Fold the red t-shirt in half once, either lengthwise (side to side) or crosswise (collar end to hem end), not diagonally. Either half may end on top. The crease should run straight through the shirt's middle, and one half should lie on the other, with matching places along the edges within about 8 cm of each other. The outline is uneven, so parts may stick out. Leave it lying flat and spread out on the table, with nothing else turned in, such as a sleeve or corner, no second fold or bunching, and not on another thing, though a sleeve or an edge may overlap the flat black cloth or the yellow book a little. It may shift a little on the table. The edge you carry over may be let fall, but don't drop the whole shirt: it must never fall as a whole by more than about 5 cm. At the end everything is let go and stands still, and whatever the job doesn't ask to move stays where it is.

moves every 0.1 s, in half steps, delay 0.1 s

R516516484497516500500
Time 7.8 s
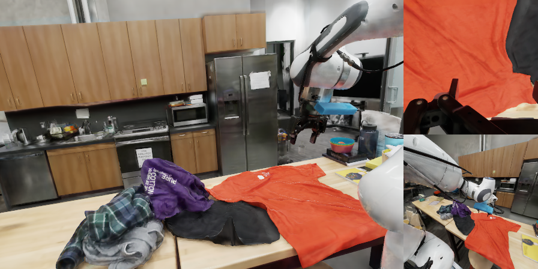C515 R589572443481597512405485472087e604473321

R531532466496534499500
R547546453493546499492
R554552446496552496492
R554552443496556496490
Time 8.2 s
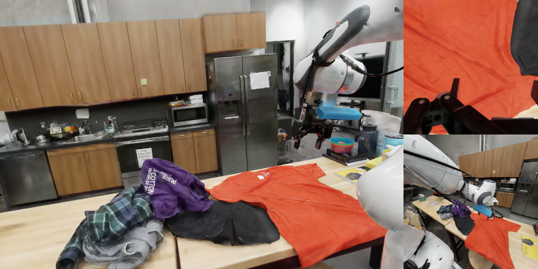C515 R593577439482598510402483487082e604473320

R551552443497556494500
R549552445497556494492
R548554446497556494500
R545558449497558494493
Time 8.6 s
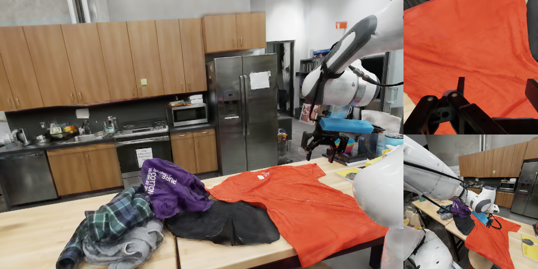C515 R601587430487599510403485519071e601474316

R545560452496558493500
R544564453496558493493
R542566458496556493500
R542572460496556493492
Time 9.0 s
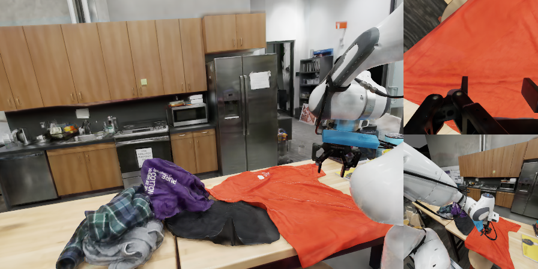C515 R607597423491599509413488547062e598474316

R541576465494556494500
R541582467493556493493
R538584470492556494500
R535588473492556494494
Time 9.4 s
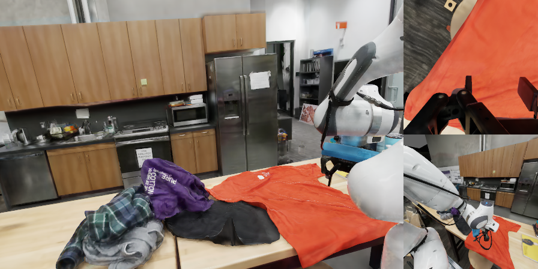C515 R612608417494600507429491570054e597473321

R532590476492556494500
R530586482492554494500
R525578486492548494500
R520568491493540496500
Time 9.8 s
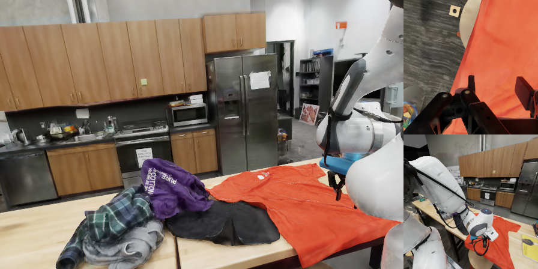C515 R615619413497600504448495586053e597472331

R514548497496526496500
R513538501497522497500
R513532504499520496500
R513528504499518496500
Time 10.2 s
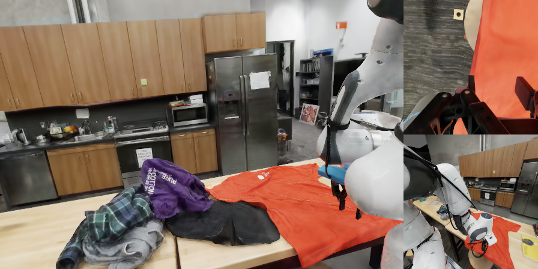C515 R617626411498600501462498592053e598473341

R511526506500516497500
R510524507500514497500
R511524508500514497500
R511524508499514499500
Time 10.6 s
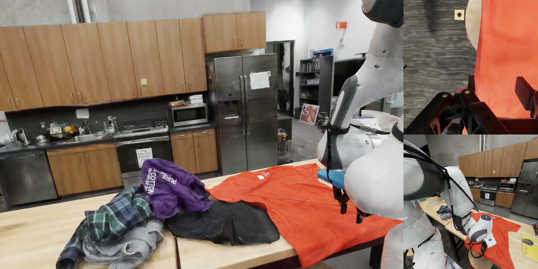C515 R617630410499600501469499595053e599473345

R511522508499512499500
R510516510500508497500
R507510510
R506506511
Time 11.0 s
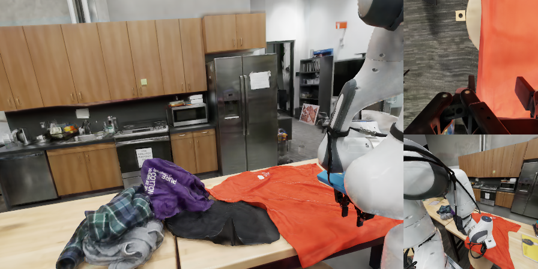C515 R618632410499600500474500597053e600474348

R506502511
R507502510
R507502510
R506502508
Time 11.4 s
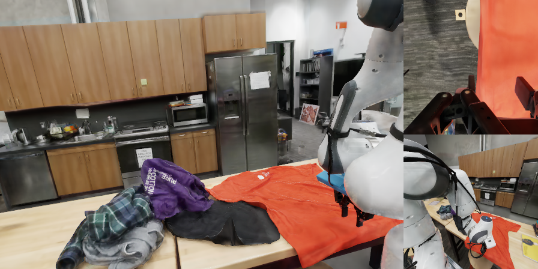C515 R618632411500600500474500597053e600474349

R503502506
hold
hold
hold
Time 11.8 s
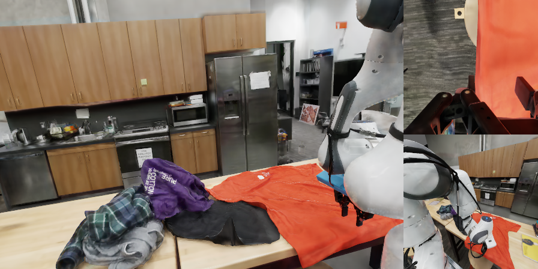C515 R619633411500600500475500597053e601475351

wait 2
R500524500
R500548500
R500558497
R500562494
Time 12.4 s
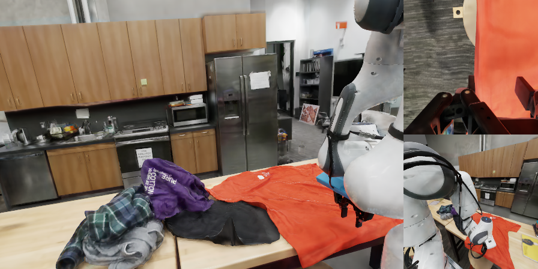C515 R619635412501600501475499597053e602475353

R503550497
R504538501
R506522503499500501460
R507510501500500500460
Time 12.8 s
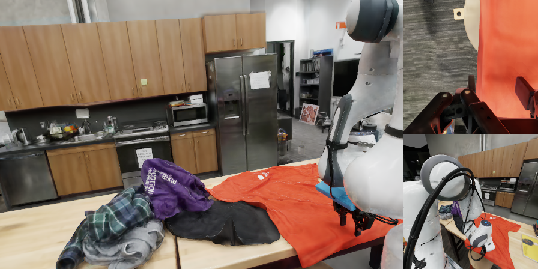C515 R618642411500600501475500597051e604479362

R506504500500500500460
R506506492497502500461
R504506487496502501471
R503508486496500501480
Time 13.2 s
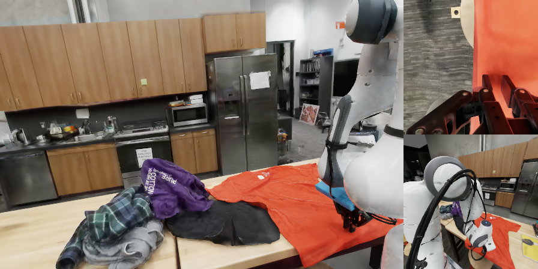C515 R618642413500600502475498597015e605479363

R500506492497500500490
R501506493497500500491
R501506493497500500491
R501506493
R501506493
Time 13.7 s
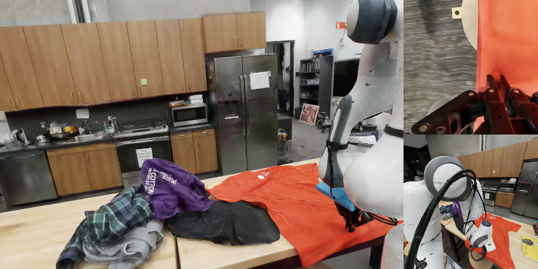C515 R619643412500600501475499597009e605479363

R500504494
R500504494
R500484494
R500462494
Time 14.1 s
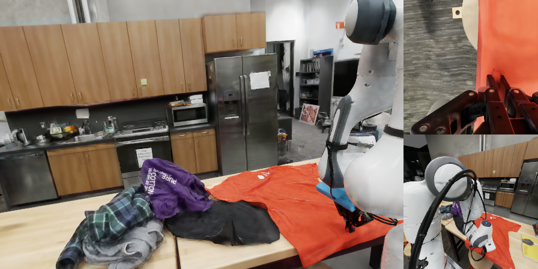C515 R619643412500600501475499597009e604479363

R499428501
R496396510
R492362534
R485340552
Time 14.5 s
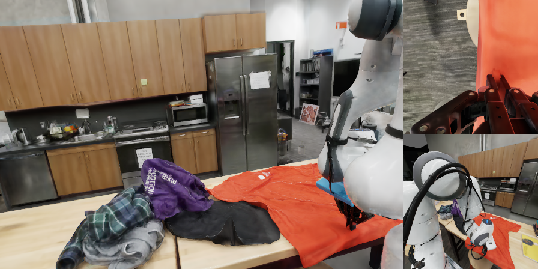C515 R619638412500600498476502597009e603477357

R486368545506498500491
R479370555506498500491
R475374562
R479402550
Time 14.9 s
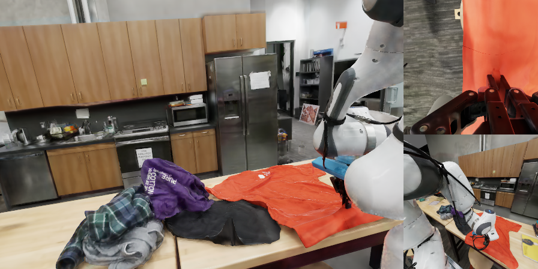C515 R618621419500600498475502597009e598473343

R483428534
R487456513
R489470503
R489474503
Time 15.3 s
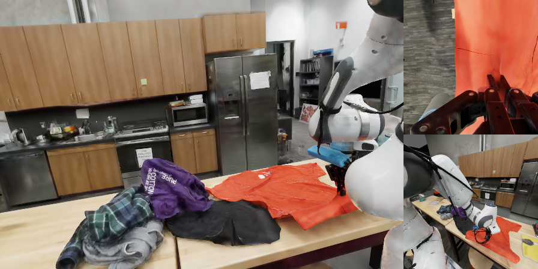C515 R617614424500600498474502597009e596472338

R489474503
R492474503
R496480501
R500488500
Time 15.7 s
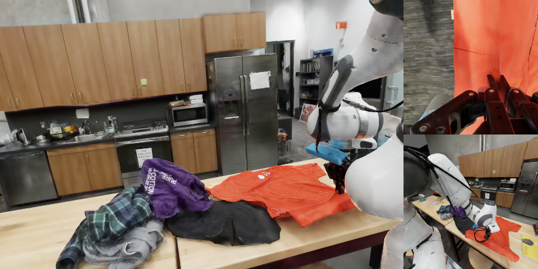C515 R615611425500600499474501597009e596472336

R503496497
R504502496
R504506496
R503506497
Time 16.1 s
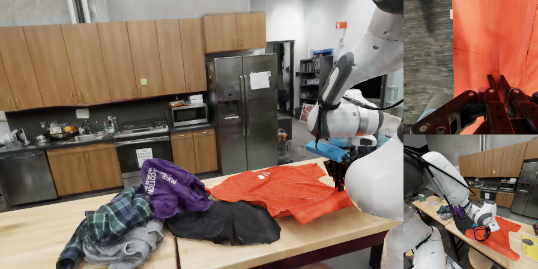C515 R615610425500600500475500597009e595472334

R501506499
R500504500
hold
hold
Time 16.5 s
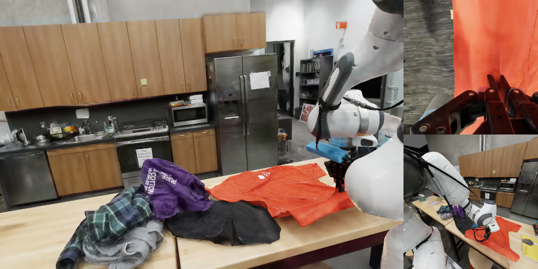C515 R615610424500600499475501597009e595472334

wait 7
R494476525
R489450548
R482418578
R475394596
R469382608
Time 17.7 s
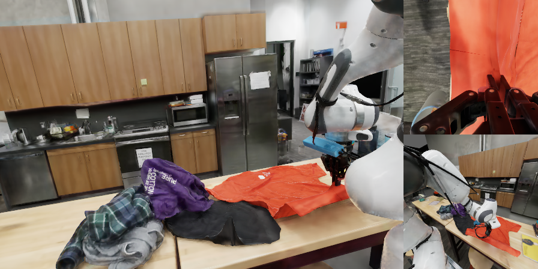C515 R614605431501600501474499596009e595472335

R466380610
R465384612496504501490
R466390613494504503490
R466400619494504503490
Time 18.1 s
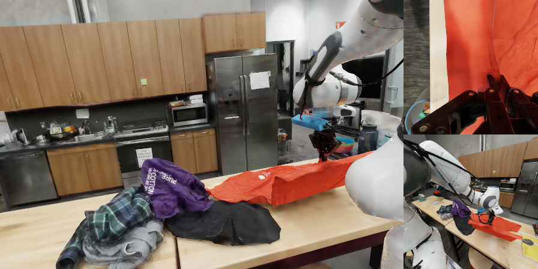C515 R609585448501600503473497596009e594472338

R466406624494504503490
R469426619493504501490
R470444612492504503490
R475458605493504501490
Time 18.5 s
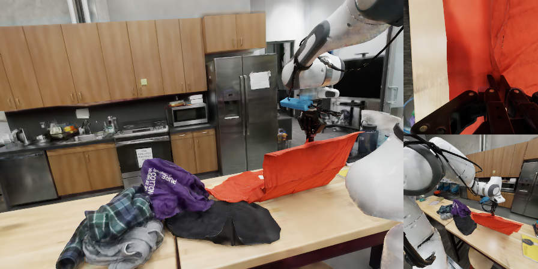C515 R604572465500600504473497596009e595474347

R483472579492504500490
R483480579492504500490
R483484582493504499490
R479484592493504499490
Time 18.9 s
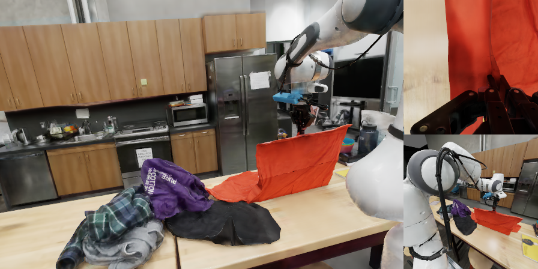C515 R602570475499600503473497596009e596476356

R483486574494504497490
R485492578494504497490
R485496583493504496490
R483498593494504494490
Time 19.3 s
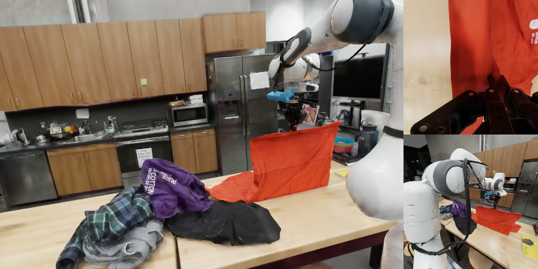C515 R598569486498600503474497596009e597480366

R487498575494504494490
R486506579494504494490
R486508582494504494490
R485510592494502494490
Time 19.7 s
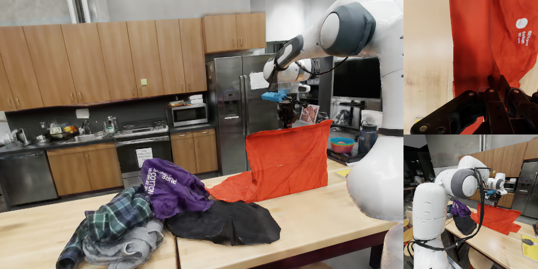C515 R595571498497600502474497596009e597486377

R487508575494502494490
R487518578494504494490
R489526579496504493490
R485532586496504493490
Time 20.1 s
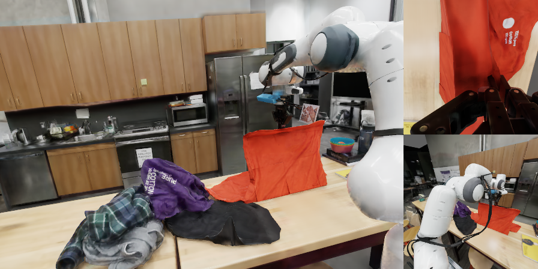C515 R593574508497600502474497596009e597494387

R489526568496502493490
R492540562494502492490
R493550558497504492490
R494560559497504492490
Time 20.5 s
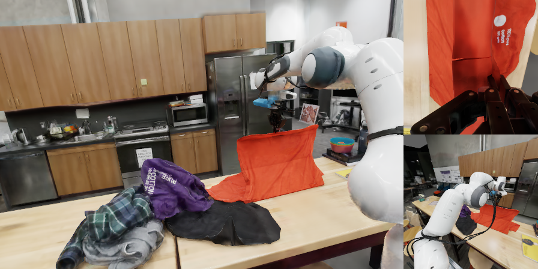C515 R590582519496600501474498596009e596506398

R497544545497504492490
R497552540500502492490
R499558535501502490490
R500544528503502492490
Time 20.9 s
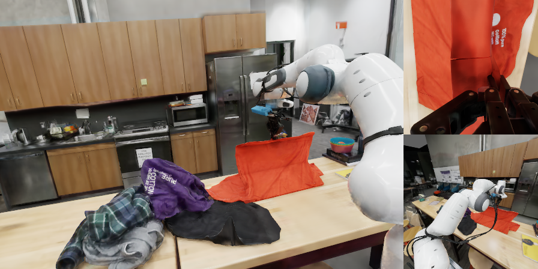C515 R589591524496600500474498597009e595515403

R496552538507502493490
R494558545513502493490
R496546541511502494490
R492546554516504496490
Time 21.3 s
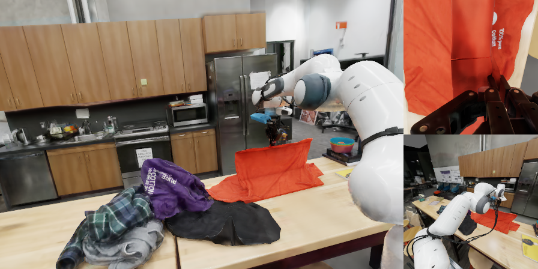C515 R588601527495600503474496596009e595520406

R490544566520504497490
R489530562520504497491
R486538568523502500491
R485548575527502501491
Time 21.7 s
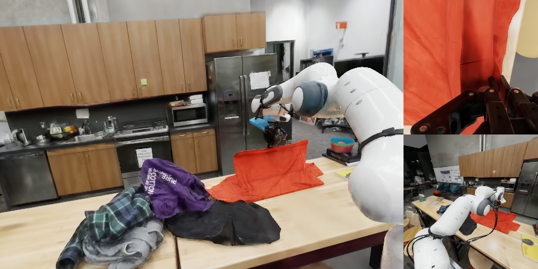C515 R586607535495599511475488596009e594525408

R486544565524502501491
R485556566524502501491
R483568568527500501491
R486564559524500501491
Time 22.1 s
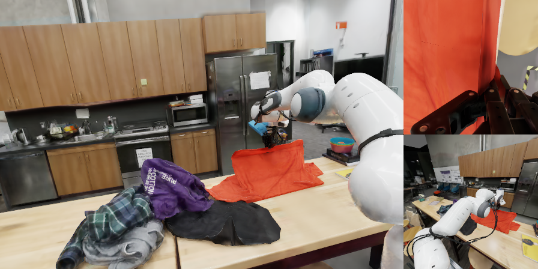C515 R585612543493597522476476594009e594530409

R487570552523500503491
R489566542520498503491
R490560535518498501491
R490548530516498501491
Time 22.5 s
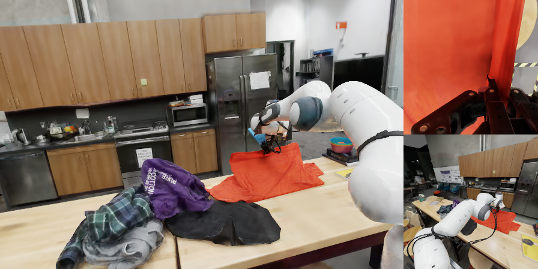C515 R583622549491594533478466591009e594536411

R492528523511498500491
R492518520510496501491
R490514518508496500491
R490516518510496501491
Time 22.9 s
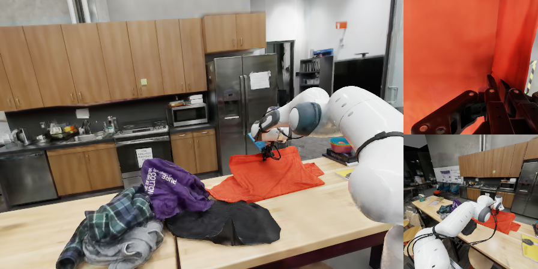C515 R583627551491592538479461590009e594540412

R490520518510496501491
R490526518510496501491
R489530517510496501491
R489530517510496501491
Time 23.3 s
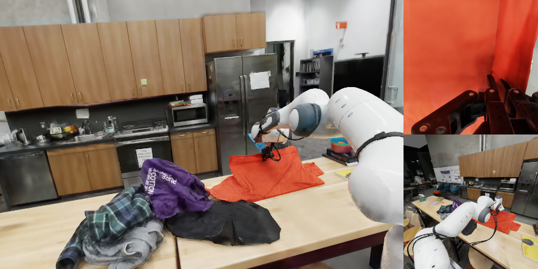C515 R583628552490591540479459589009e594541412

R489524514507496501491
R489518514507496501491
R489514511506498500491
R489510511
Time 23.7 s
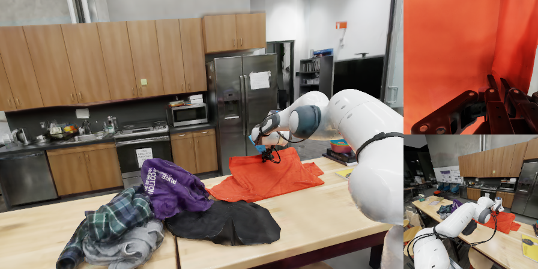C515 R583631553490590541479457588009e594543412

R489510511
R489510511
R490510510
R490508507
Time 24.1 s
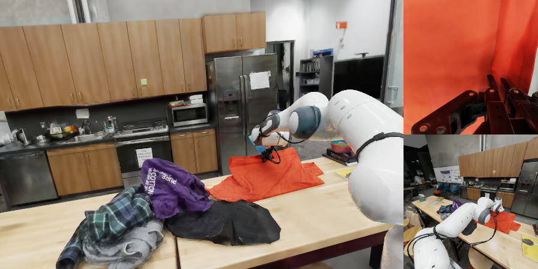C515 R583631554489590542478456587009e594544412

R492506506
R494504503
R496500501
hold
